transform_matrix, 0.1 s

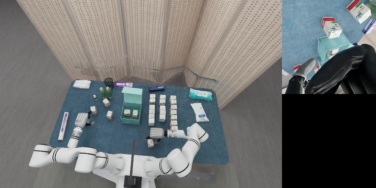R 192 -107 119, -62 30 -72, 10 95 31, 58, tips -23 89 130, -31 142 135, -30 88 80, -45 93 66, -61 88 57. L 314 353 212, 40 -59 -70, 90 11 42, 52, tips -4 84 133, 11 133 144, 18 90 83, 33 90 74, 51 91 69. Camera -86 -44 1317, 50 4 -86, 7 -100 0
right matrix: -0.776 0.095 -0.624 0.192 -0.124 0.946 0.299 -0.107 0.619 0.310 -0.722 0.119; gripper: 0.058; thumb: -0.023 0.089 0.130; index: -0.031 0.142 0.135; middle: -0.030 0.088 0.080; ring: -0.045 0.093 0.066; little: -0.061 0.088 0.057
left matrix: 0.171 0.900 0.401 0.314 0.803 0.109 -0.586 0.353 -0.571 0.422 -0.704 0.212; gripper: 0.052; thumb: -0.004 0.084 0.133; index: 0.011 0.133 0.144; middle: 0.018 0.090 0.083; ring: 0.033 0.090 0.074; little: 0.051 0.091 0.069

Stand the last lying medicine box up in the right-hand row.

right matrix: -0.843 -0.117 -0.524 0.192 -0.216 0.967 0.131 -0.106 0.492 0.224 -0.841 0.120; gripper: 0.066; thumb: -0.023 0.090 0.130; index: -0.032 0.141 0.135
left gripper: 0.057; thumb: -0.004 0.085 0.133; index: 0.011 0.132 0.144
